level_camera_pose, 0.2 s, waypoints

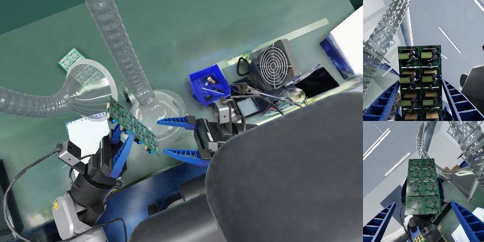R -37 649 65, -95 -30 4, -19 70 69, 102. L -113 612 81, 54 -51 67, 20 -70 -69, 76. Camera 950, 0 99 16, 100 0 0
R491662266405470504481570569102 L472653270554449567520430431076

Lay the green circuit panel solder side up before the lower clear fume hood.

L472653270554449567520430431061
